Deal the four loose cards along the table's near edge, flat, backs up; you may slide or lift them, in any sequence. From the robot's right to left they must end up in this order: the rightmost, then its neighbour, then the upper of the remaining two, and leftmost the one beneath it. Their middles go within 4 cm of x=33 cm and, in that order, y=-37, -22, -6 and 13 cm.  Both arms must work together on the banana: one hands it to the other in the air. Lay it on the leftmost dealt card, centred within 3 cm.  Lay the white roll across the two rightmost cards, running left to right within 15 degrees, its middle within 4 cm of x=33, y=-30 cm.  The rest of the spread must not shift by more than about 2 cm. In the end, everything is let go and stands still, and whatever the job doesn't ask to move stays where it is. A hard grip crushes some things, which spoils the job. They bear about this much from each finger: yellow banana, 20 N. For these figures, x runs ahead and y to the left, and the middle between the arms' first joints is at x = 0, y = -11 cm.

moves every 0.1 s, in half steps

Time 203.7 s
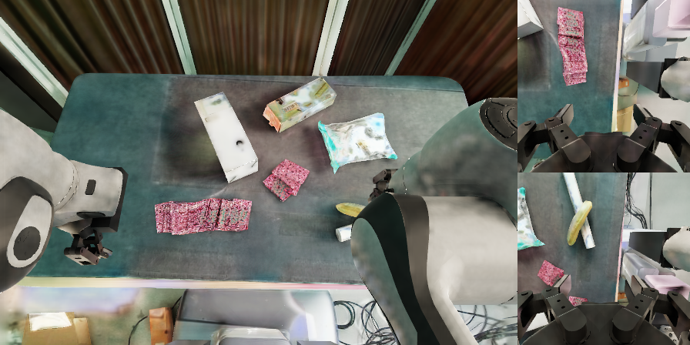C566 R553638284499600500501500400085e553556165 L429641285500600497502497400085e429555168

R507514507500504500477
R517528512500510500477
R537564528500522500478
R558602542498532500493
R573634552496540500500
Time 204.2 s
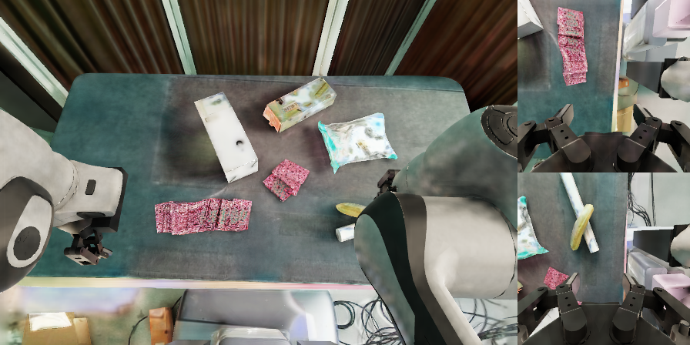C566 R557644288499600503491503400062e552554169 L429641285500600497502497400085e429555168

R582652559494544499500
R584656561492546499500
R584654561492546497500
R580648561492544497500
R578640558494542497500
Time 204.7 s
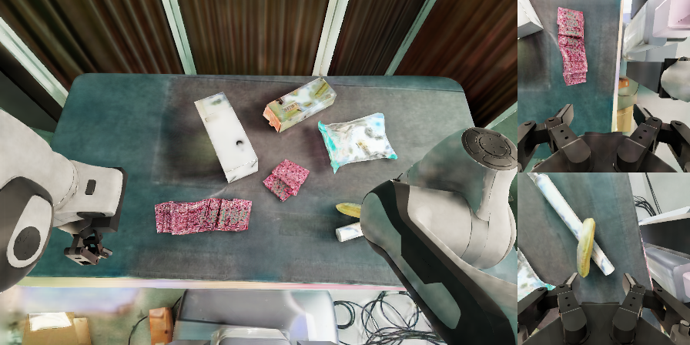C566 R571670297499600502463501407062e553548194 L429641285500600497502497400085e429555168

R569618553494536497500
R561600549494532497500
R546572539496522498500
R535552532496516498500
R522532522498510498500
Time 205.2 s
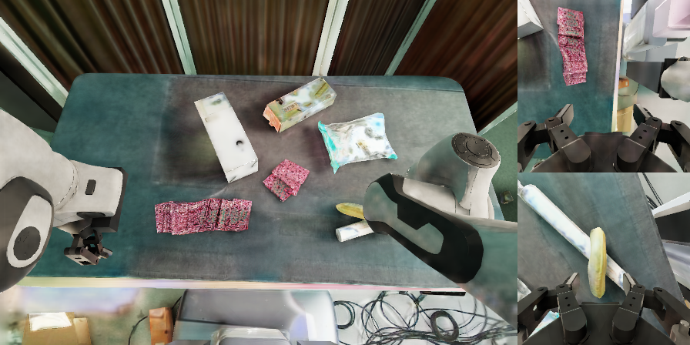C566 R579684304499600500449499414062e557549214 L429641285500600497502497400085e429555168

R515518514498506498500
R511512509
R511510507
R510510505
R510510505
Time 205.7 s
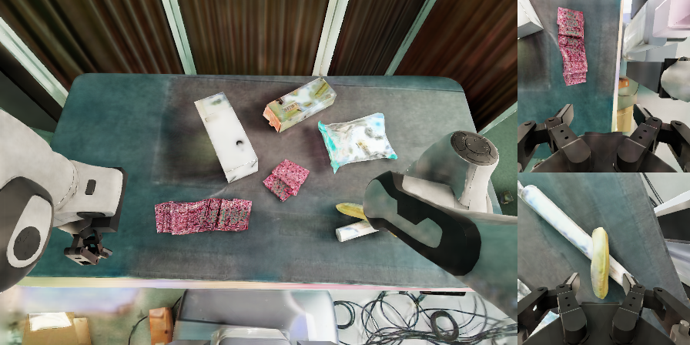C566 R579685305499600500447499415062e558549216 L429641285500600497502497400085e429555168

R510510503
R510510503
R506508503
R504504502
hold
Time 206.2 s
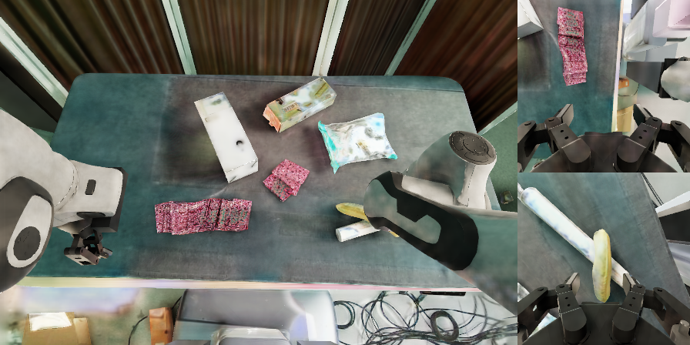C566 R580687305500600499447499415062e558549218 L429641285500600497502497400085e429555168

hold
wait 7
R496512498
R494526497
R492548497
R490568495
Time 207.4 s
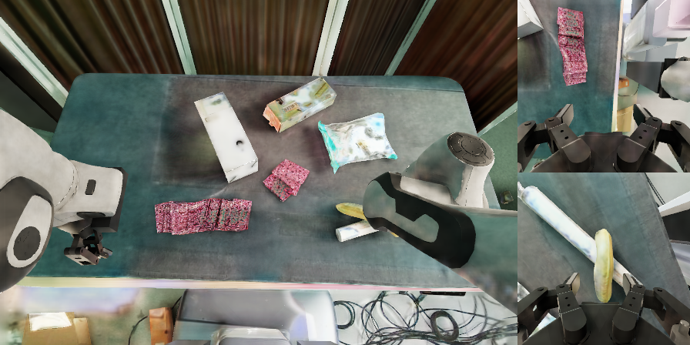C566 R581689306500600500447500415062e559550220 L429641285500600497502497400085e429555168

R490578495
R490578495
R490564497
R490550499
R490530501
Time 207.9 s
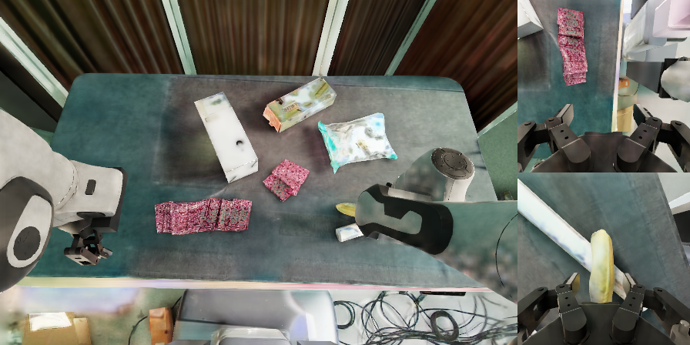C566 R581700305500600499447500415062e560553229 L429641285500600497502497400085e429555168

R490516503
R489508505502500500473
R489506505502500500473
R490506503502500502474
R490506501500500502489
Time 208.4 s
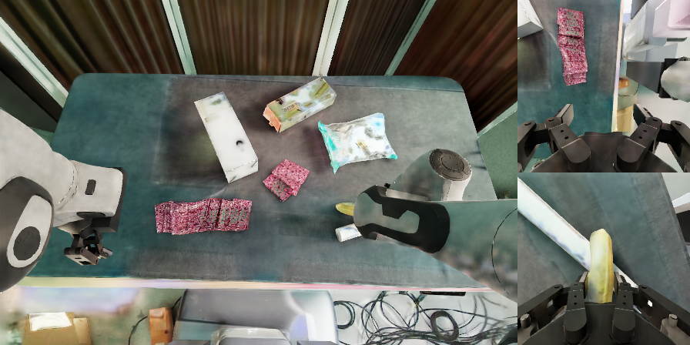C566 R580701305501600500447500415035e561553230 L429641285500600497502497400085e429555168

R492506499
R492506499
R494506499
R494504499
R494504499
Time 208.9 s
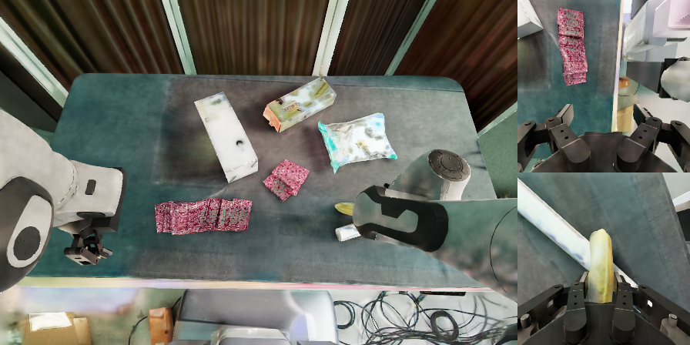C566 R580701305500600500447500415035e561553231 L429641285500600497502497400085e429555168

R496504500
R496502498
hold
hold
R500484498 L515502510504506496477
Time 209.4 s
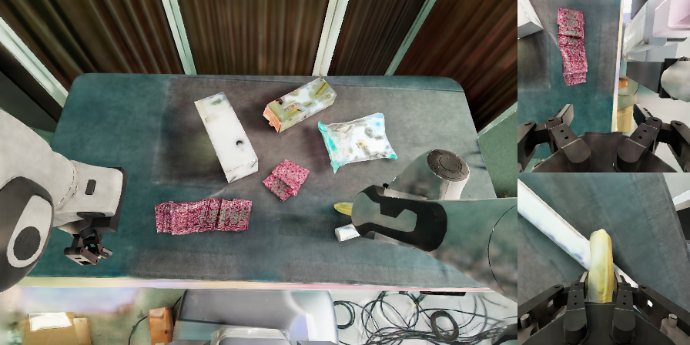C566 R579701305500600500446500416035e560553230 L429641285500600497501497400084e428555168

R500464498 L530504521509512491477
R486436499498502502500 L567512547518530480479
R474406501495504506500 L602520567525544470494
R429392505488516517500 L624528579530554463500
R394386511481526526500 L632536586532558461500
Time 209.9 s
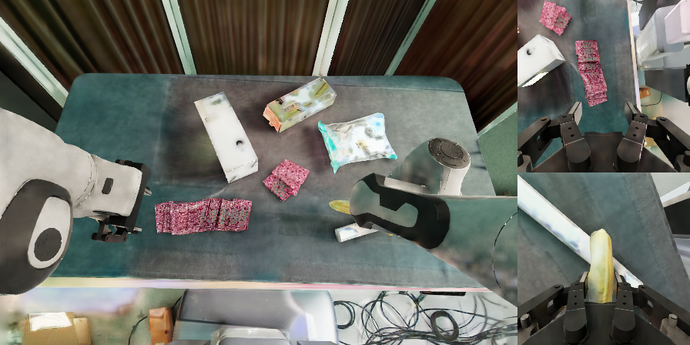C566 R573695306494600495444492418035e559552227 L444641295515598512481515403062e424554171

R366392514477532532500 L633540590532558461500
R355400517472534533500 L631540594532558461500
R355410517472536535500 L625540592530558463500
R357414517470536535500 L619538593530556467500
R361418518470536535500 L602532585527548473500
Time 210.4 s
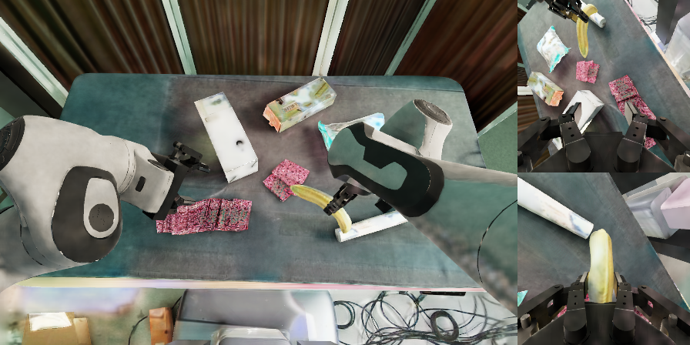C566 R542680308467593482434464435035e555551224 L469645310546586522455544422062e416550189

R363422520468536535500 L586526579522540478500
R363426524468536535500 L562520563518528486500
R361428526466536535500 L543516551513520491500
R365432526466534535500 L523510535509512495500
R371432527468530533500 L510508523504506498500
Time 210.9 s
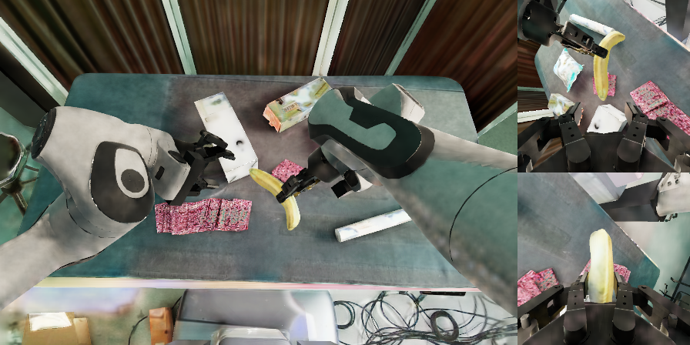C566 R512669311441577476434436460035e552552228 L479648318557579521448555435062e419548203

R391438525473526529500 L503506514
R411444521477522526500 L501506510
R442452516482516518500 L501508508
R465460512487510513500 L501508508
R487466511491506507500 L501508508
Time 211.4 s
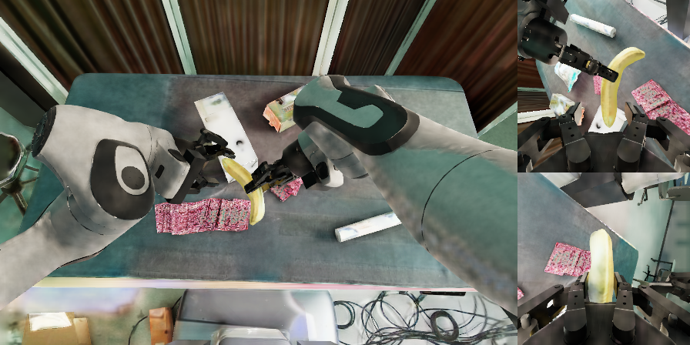C566 R495664313428565475440424477035e551553232 L479648319557579521448556435062e419548203

R499470510496502504500 L501508506
R505472509 L502506504
R507472507 L502502502
R507472507
R508472505
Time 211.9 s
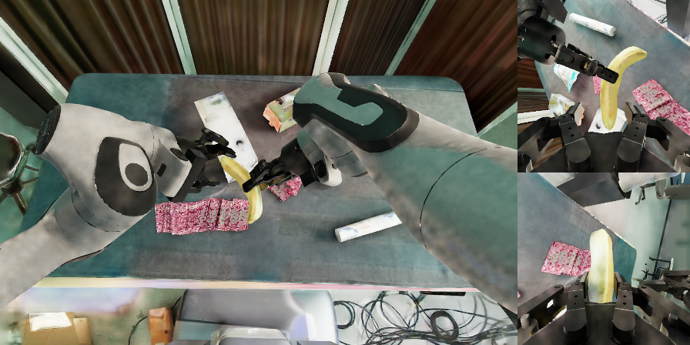C566 R494663314427564475440423478035e551554232 L480649320557579521447555436062e420548205

R508476505
R512482503
R512490499
R511496495
R509500493
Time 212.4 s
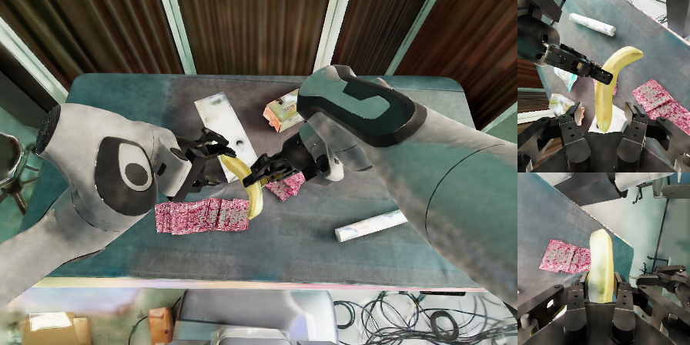C566 R495661315426562475441422479035e551554232 L480649320557579521447555436062e420548205

R507500493
R505500492
R503500492
R501498494
R501498494
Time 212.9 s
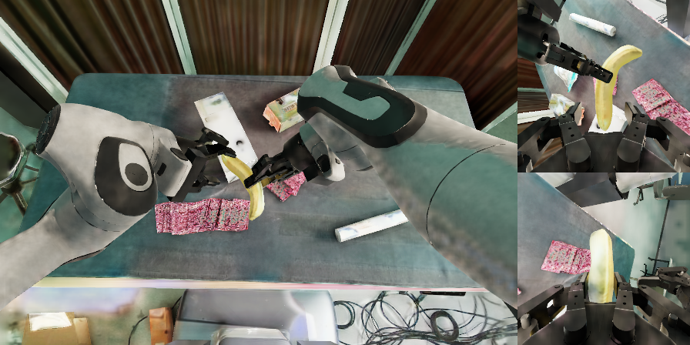C566 R495661315427563475441422478035e551553232 L480649320557579521447555436062e420548205

R501498494
R501498494
R501500494
R500502496
hold
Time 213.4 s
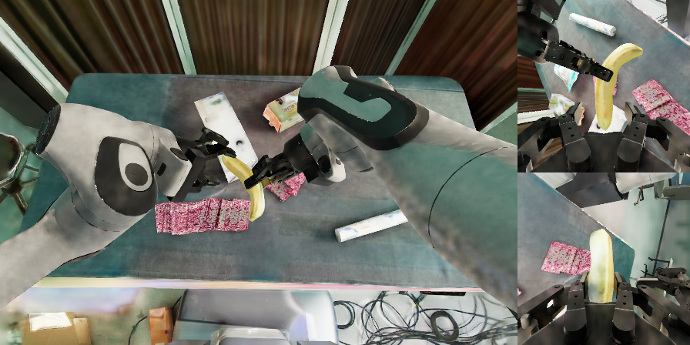C566 R496660314427563475441423478035e551553231 L480649320557579521447555436062e420548205

hold
hold
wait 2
L508514505498500498500
L515530510496500500500
L526552517492502499500
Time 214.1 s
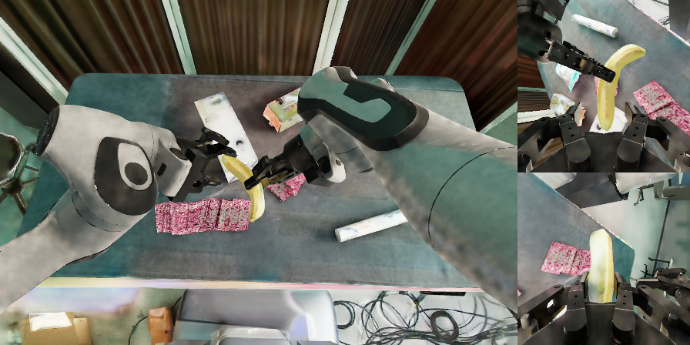C566 R496661314427563475441423478035e551553231 L481649320559578521449556435062e421548206

L534574524490504503500
L539582530491504505500
L540582536493504505500
L536568536497504506500
L531556533499504506500
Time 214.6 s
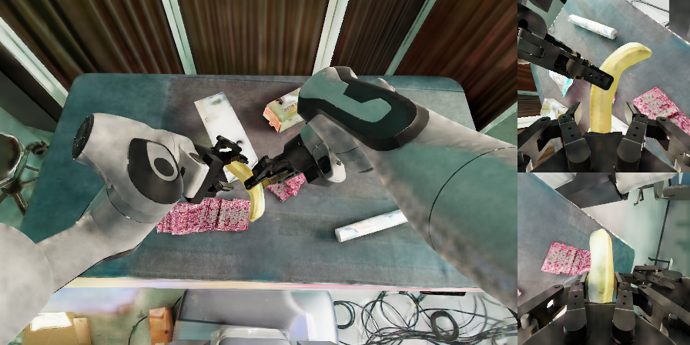C566 R496660314427563475441423478035e551553231 L487659321560578517449553432062e428548214

L519540530499502506500
L511526525
L506518521
L506514519
L504514517502502504473
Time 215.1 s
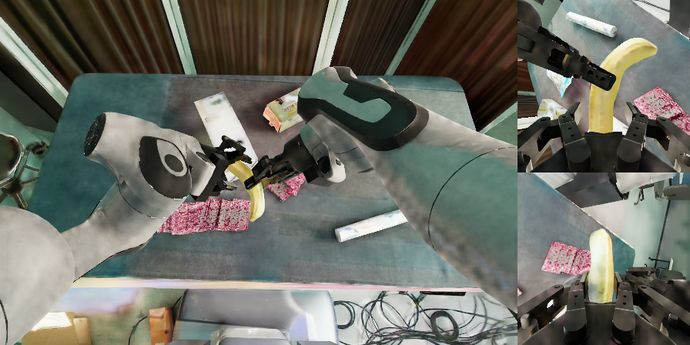C566 R496661314427564475440423478035e551553231 L488662323559579517449553432061e431549218

L504514517502502504473
L505514515502502504475
L505514513502500504490
L503510508
R494498495 L500508504
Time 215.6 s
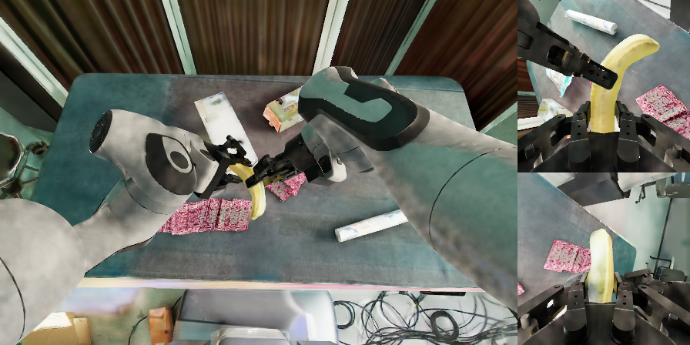C566 R496661315427564476440423478035e551553231 L489663324558579517448553433035e432549219

R493498493 L498506502
R493498493 L496504500
R493498493 L496504500
R495498493
R494498495
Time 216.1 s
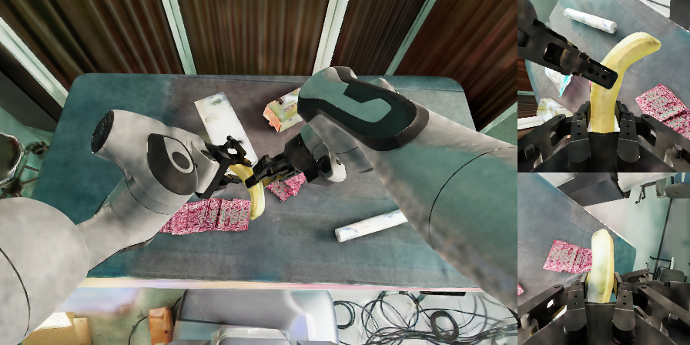C566 R496661315427564476440423478035e551553231 L489663325558580517447552433035e433549220

R494498495
R494498495
R494498495498500502524
R496498496498500502524
R496498496498500502522
R503502508502504498510 L502496496
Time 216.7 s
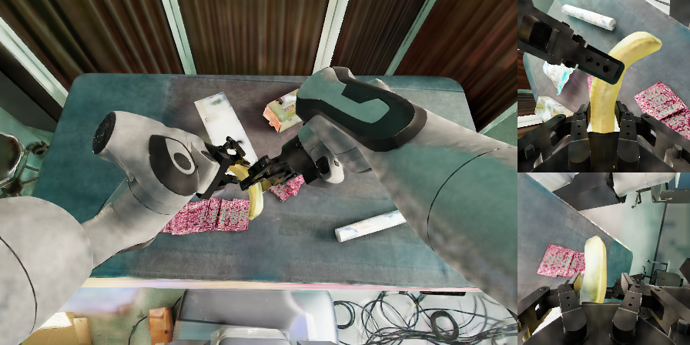C566 R494660312427562472442422478058e551553231 L488665325556581517447552433035e433550220

R508504515504506496500 L504490496
R510504515504506496500 L504486496
R508504515502506498500 L504486496
R507502511 L504488496
R503502506 L503488494
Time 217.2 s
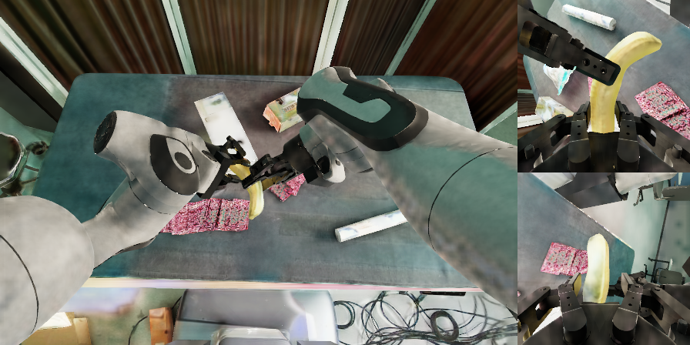C566 R495661314427563474441423478058e551553231 L488665325557581518447552433035e434550220

R502500504 L503490494
L503492494
L501494492
L501496494
R514488505 L499498494
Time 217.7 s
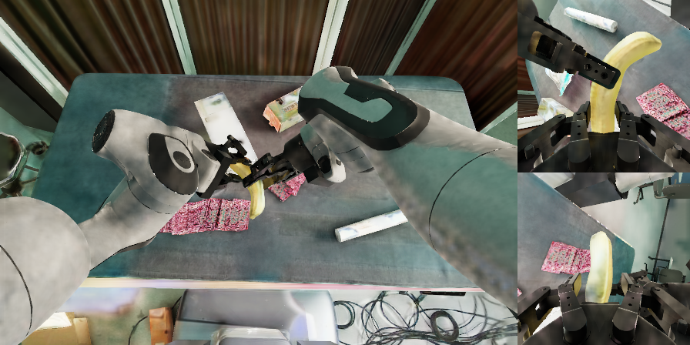C566 R496660314427563475440422479058e552553231 L489663325558580517447553433035e433549220

R529474509 L496502496
R558454518 L496504496
R583438519 L496504496
R616458508511478493512 L477492494
R639488496522458484512 L459482492
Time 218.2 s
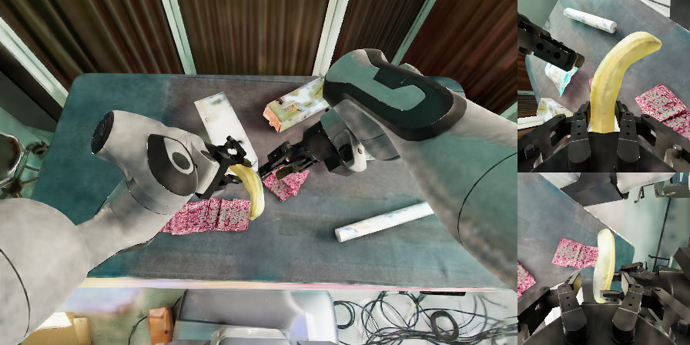C566 R507655318428565476440424475064e553553230 L488663325558580517448552433035e432549219

R653528484532440479512 L411462485
R657554478536430480500 L370448474
R660570474537426478500 L343458461491486505500
R663578475537424478500 L332474450485470510500
R665584481539422478500 L334500438480458518500
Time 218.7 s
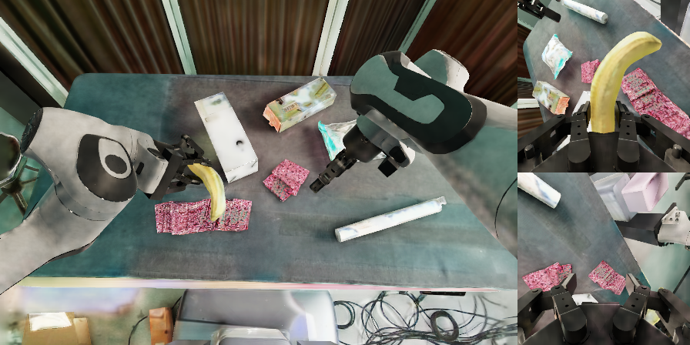C566 R537663315451582470448444435070e556553230 L463658321554582518452548426035e421548208

R667590481540422478500 L338520433478454522500
R667592477539422478500 L338532433475450524500
R668592473539424476500 L337536439475448526500
R668588471539424476500 L335538443477446528500
R666586469539422476500 L333536446477446528500
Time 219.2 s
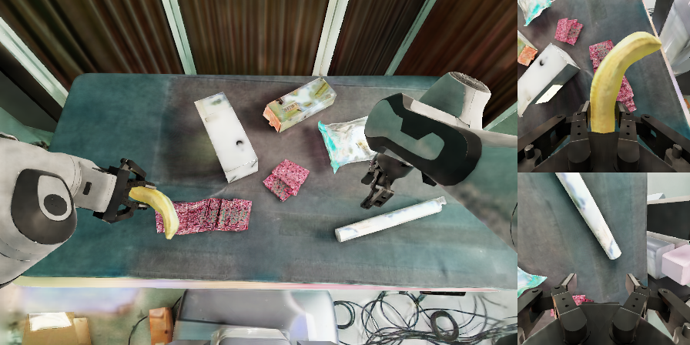C566 R567679314477595478479473406070e559553230 L431664308536591518475529408035e417549195

R662580467537424476500 L333536446477446528500
R658576466537426476500 L330534448475446528500
R638564468532434479500 L330534448475446528500
R618556470526440481500 L330536448473446527500
R585542477518454486500 L332538450473448527500
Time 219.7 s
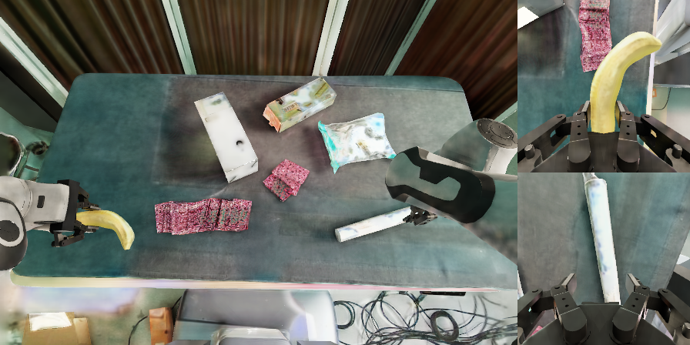C566 R594691310496600497514498401070e563553229 L400670297517598514506513401035e421549192

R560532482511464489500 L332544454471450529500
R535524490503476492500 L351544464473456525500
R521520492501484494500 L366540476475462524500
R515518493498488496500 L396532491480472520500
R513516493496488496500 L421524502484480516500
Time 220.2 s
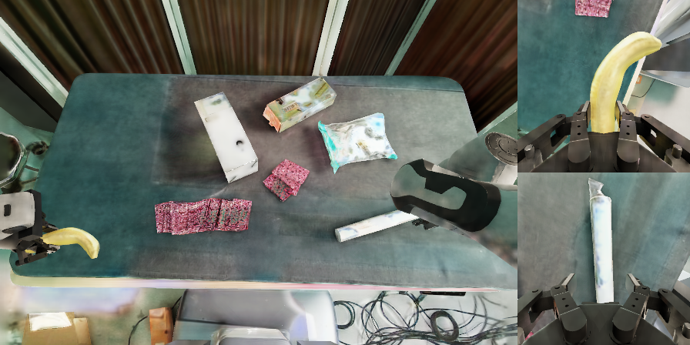C566 R598693309499600501522502403070e564553229 L377676287505600504531502405035e422548198

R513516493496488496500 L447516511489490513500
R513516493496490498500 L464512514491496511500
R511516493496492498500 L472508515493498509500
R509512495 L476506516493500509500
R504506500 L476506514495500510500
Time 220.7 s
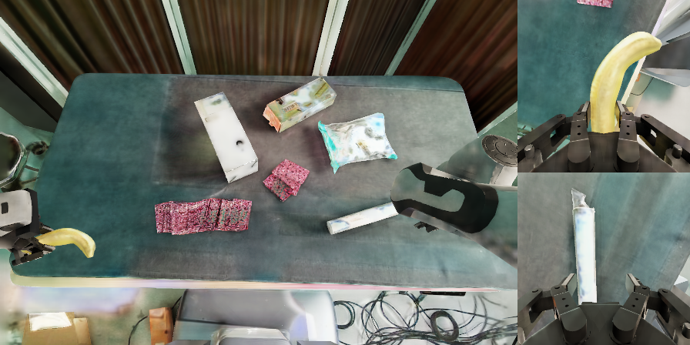C566 R600695308500600499527499404070e564553230 L374677287503600502534501406035e421548201

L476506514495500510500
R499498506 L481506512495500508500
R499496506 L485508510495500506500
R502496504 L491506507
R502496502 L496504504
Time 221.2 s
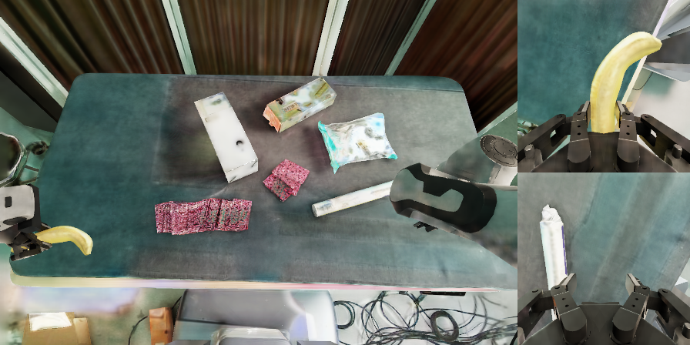C566 R600695308500600500527500404070e565554230 L372678289500600499534499406035e421548205

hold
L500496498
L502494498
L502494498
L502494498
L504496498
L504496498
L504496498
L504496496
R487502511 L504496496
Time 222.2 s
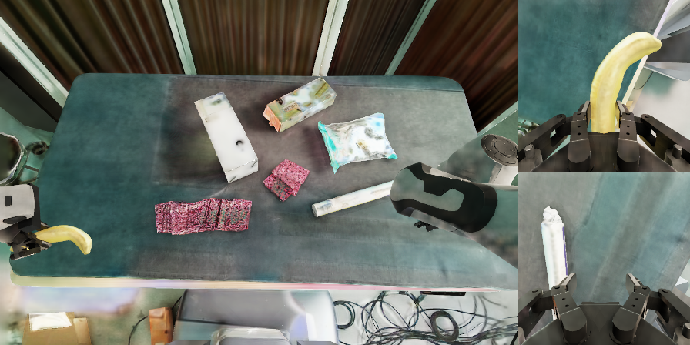C566 R600695309500600500527500404070e565554231 L371678289499600499534499406035e420548206

R474504521 L504498496
R442510552 L505500494
R415516580 L505500494
R402524594 L502502496
R399528596
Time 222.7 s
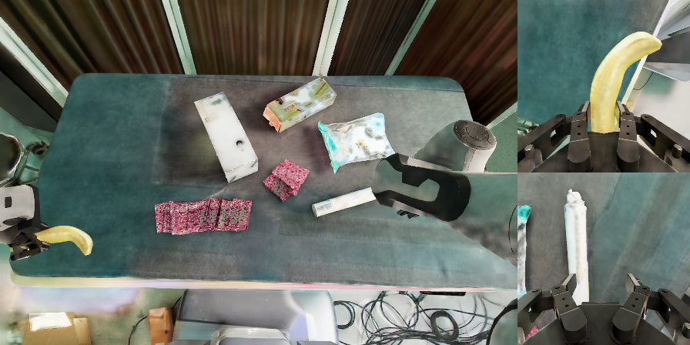C566 R588695319500600500528501404070e563555235 L372677289500600499534500406035e421548205

R428546571
R459562548498502500500
R487574525
R501582514
R503570512
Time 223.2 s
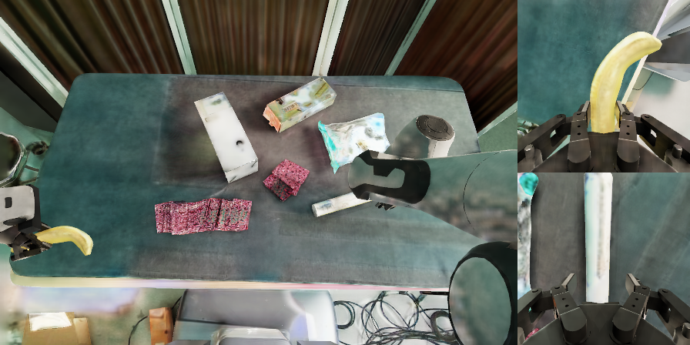C566 R580706325499600498529499404070e563561245 L372678289500600499534500406035e421548205

R503556512
R503532512
R503514514
R503504512504504498460
R501500512504504498460
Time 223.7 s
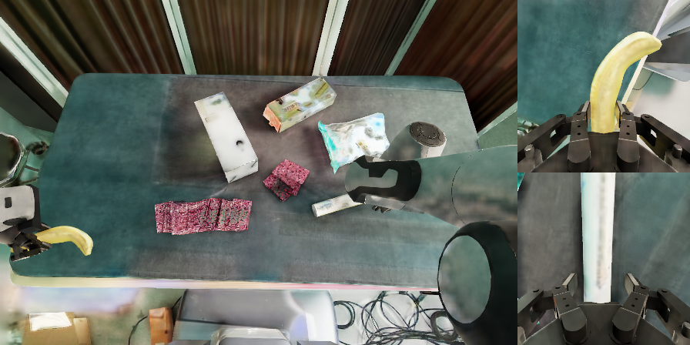C566 R581711325499600498529498404061e563564250 L372678289500600499534500406035e421548205

R501502510504504498460
R501502508504504498460
R499502506504502498460
R500504504502502498464
R500504502502502500464
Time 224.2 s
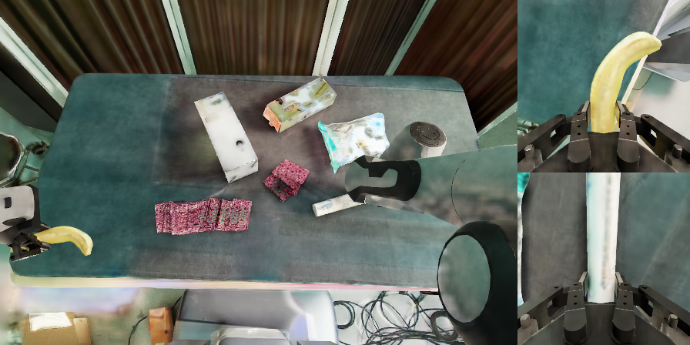C566 R581711326500600499528499404036e563564250 L372678289500600499534500406035e421548205

R498502500500502500464
hold
hold
hold
hold
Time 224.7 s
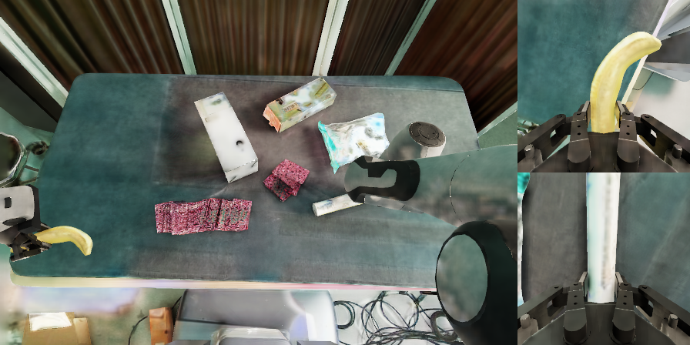C566 R581711326500600499528499404036e563564250 L372677289500600500534500406035e421548205

R498490500
R498478500
R498460500
R498442500
R498436498
R499436494
R497444490
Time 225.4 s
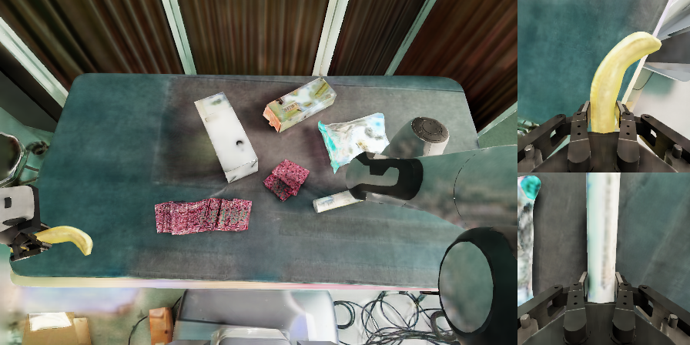C566 R581707328500600501527501404035e563563248 L372677289500600500534500406035e421548205

R497456488
R497466486
R495470485
R495472485
R495472485
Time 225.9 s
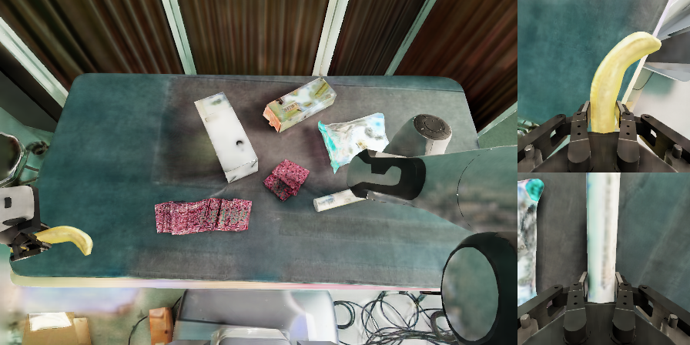C566 R581705328500600500527500404035e562562247 L372677289500600500534500406035e421548205

R497472488
R499478490
R499486492
R499496492
R499504494
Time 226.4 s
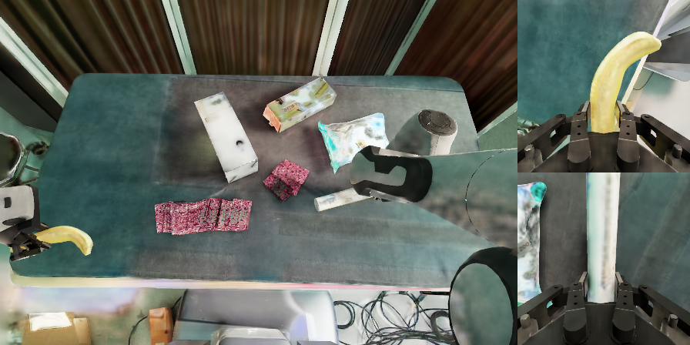C566 R581701326500600499527499404035e562560244 L372677289500600500534500406035e421548205

R500508498
R502506502
R502504504
R501504506
R501504506
R501504506
R501504506
R501504506
R501504506
R515504493502500500490
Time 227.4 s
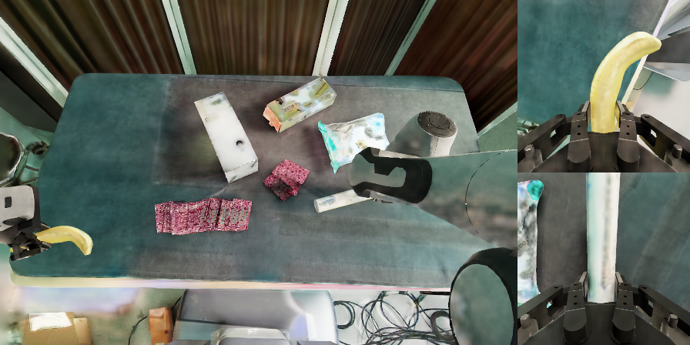C566 R581702326500600499527499404035e562560243 L371678289500600499534500406035e421548205

R528504479502504500490
R564504446500510500490
R591504415500516500490
R614498391500522500490
R622490376502524500490
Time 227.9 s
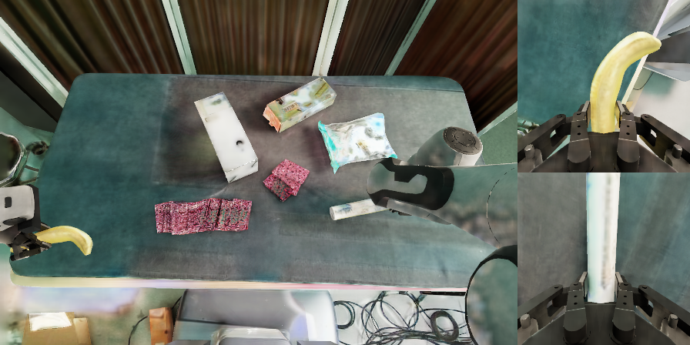C566 R595704316501600499518499402035e565559241 L371678289500600499534500406035e421548205

R620484372502524502490
R614480373502524502490
R596482387502522502490
R583486402504520500490
R556502429504514500490
